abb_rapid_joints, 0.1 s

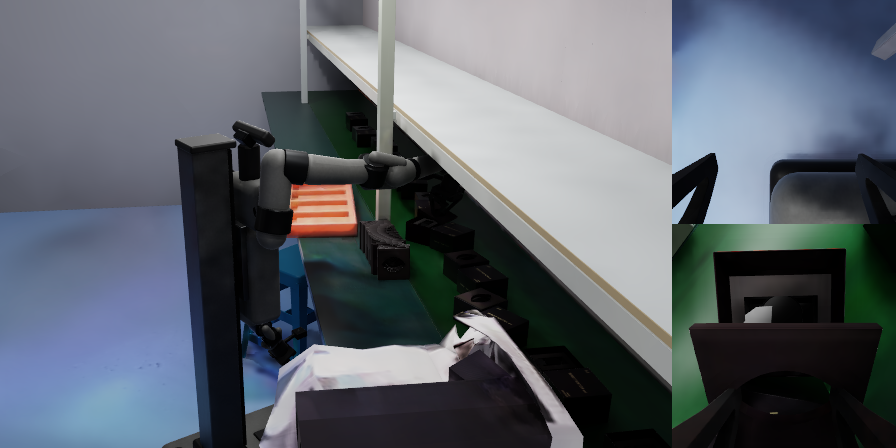R joints -78 11 -47 -33 -3 -6 -92, 639 -103 103, -8 30 -95, 96 27 0, 55. L joints 36 12 2 -79 -1 9 -4, 278 216 -494, 53 0 -85, 0 -100 0, 89. Torso joints 479. Base. Camera -817 -1686 840, 52 78 -34, 83 -56 0
T_ROB_R: MoveAbsJ [-78.1,11.1,-46.5,-32.7,-2.7,-6.4,-91.9], vmax, fine, tool0;
T_ROB_R: g_MoveTo 54.9;
T_ROB_L: MoveAbsJ [35.6,11.9,2.3,-78.6,-1.3,9.0,-3.8], vmax, fine, tool0;
T_ROB_L: g_MoveTo 89.0;
Set_torso [478.9];
Set_base [0.0,0.0,0.0];

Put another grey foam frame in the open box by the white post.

T_ROB_R: MoveAbsJ [-78.2,11.1,-47.6,-32.7,-1.9,-6.4,-91.9], vmax, fine, tool0;
T_ROB_R: g_MoveTo 63.4;
